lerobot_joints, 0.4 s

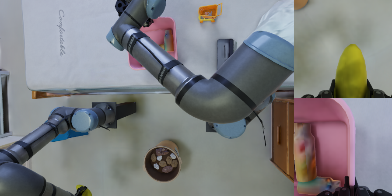R joints -43 -109 -91 -77 92 -46, 481 -1 676, -10 -7 -99, 99 5 -10, 7. L joints -273 -109 -119 -42 90 -64, -496 497 527, 0 0 -100, -87 49 1, 47. Camera 151 -197 1535, -4 25 -97, -2 -97 -25
{"right_j1.pos": -42.9, "right_j2.pos": -109.1, "right_j3.pos": -90.9, "right_j4.pos": -76.9, "right_j5.pos": 91.5, "right_j6.pos": -45.9, "right_grip.pos": 8, "left_j1.pos": -273.1, "left_j2.pos": -109.5, "left_j3.pos": -118.9, "left_j4.pos": -41.5, "left_j5.pos": 89.9, "left_j6.pos": -63.7, "left_grip.pos": 53}

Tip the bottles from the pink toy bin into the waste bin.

{"right_j1.pos": -28.7, "right_j2.pos": -100.9, "right_j3.pos": -97.3, "right_j4.pos": -78.0, "right_j5.pos": 92.3, "right_j6.pos": -34.0, "right_grip.pos": 0, "left_j1.pos": -273.1, "left_j2.pos": -109.5, "left_j3.pos": -118.9, "left_j4.pos": -41.5, "left_j5.pos": 89.9, "left_j6.pos": -63.7, "left_grip.pos": 7}
